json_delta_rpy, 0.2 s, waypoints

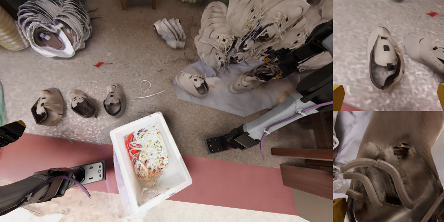R 331 -688 235, 23 -21 -95, -93 -35 -14, 84. L 246 571 187, 83 -8 -55, 1 -99 16, 92. Camera 52 11 669, 29 -15 -95, -20 -98 10

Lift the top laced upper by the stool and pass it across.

{"right": {"position": {"x": -0.5, "y": -2.8, "z": -6.2}, "rotation": {"roll": -0.4, "pitch": 0.7, "yaw": 0.0}, "grip": 0.84}, "left": {"position": {"x": 0.0, "y": 0.4, "z": 1.0}, "rotation": {"roll": 0.3, "pitch": 0.0, "yaw": 0.0}, "grip": 1.00}}
